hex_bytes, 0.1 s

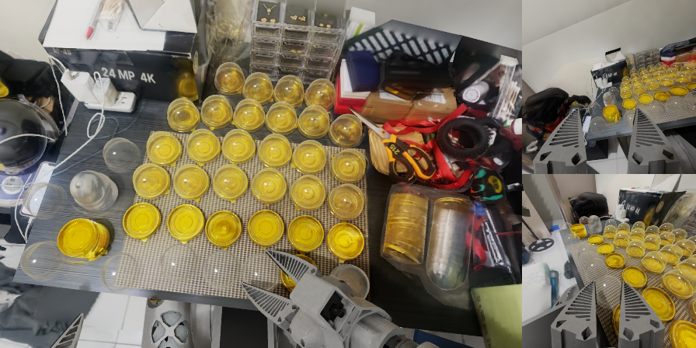R 11 577 57, -59 67 45, 61 1 79, 57. L -290 455 -11, -3 39 92, 95 30 -9, 119. Camera 611, 2 93 38, 100 -2 0

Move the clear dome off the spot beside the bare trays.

83D7FC7CB800800800867800800800800800800028
